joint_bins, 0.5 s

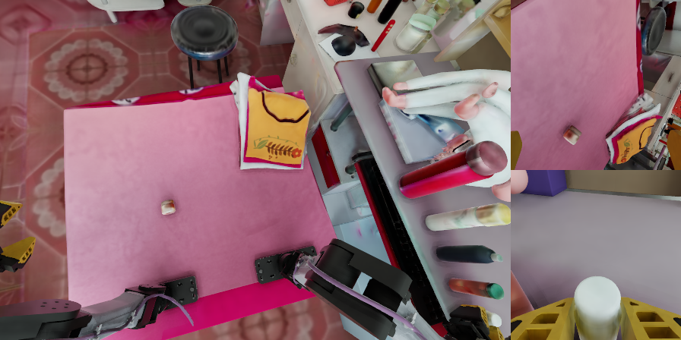R joints -141 83 59 -11 -66 -32, -177 -531 255, 32 -92 -23, -95 -32 -1, 25. L joints 66 100 88 -84 49 3, 235 408 204, 66 -37 -65, 61 -25 75, 93. Camera 87 -19 776, 29 -17 -94, -22 -97 11

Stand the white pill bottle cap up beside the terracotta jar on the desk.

127 129 127 135 122 129 149 128 128 128 128 128 128 255
